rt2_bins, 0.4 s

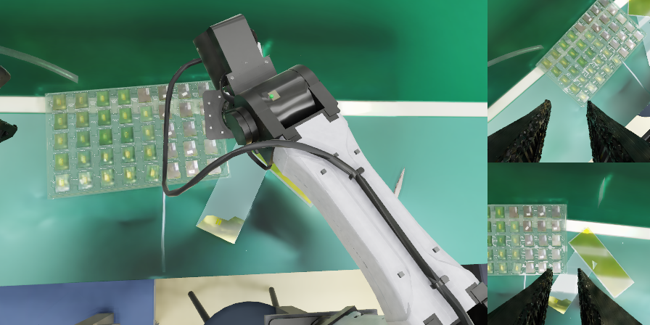R 358 -64 162, 38 3 -92, 9 -100 0, 32. L 334 268 183, 31 -36 -88, -68 -73 6, 45. Camera 131 -2 712, 26 -13 -96, -4 -99 12

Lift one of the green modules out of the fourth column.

0 142 163 102 127 131 131 170 137 125 107 125 127 91 135
